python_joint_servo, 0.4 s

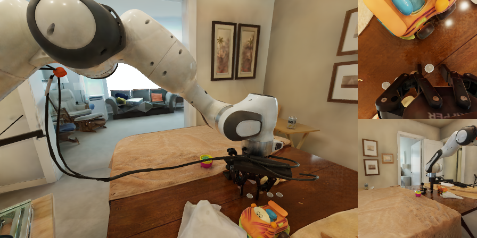R joints -16 50 -10 -81 10 131 -54, 665 -289 13, 1 1 -100, -44 90 1, 45. Camera 204 -451 405, 63 73 -26, 75 -66 -2
arm.servo_j([-0.286, 0.874, -0.167, -1.422, 0.171, 2.281, -0.948])
arm.gripper.move(0.045)

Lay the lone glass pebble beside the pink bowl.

arm.servo_j([-0.284, 0.880, -0.171, -1.411, 0.167, 2.277, -0.923])
arm.gripper.move(0.046)
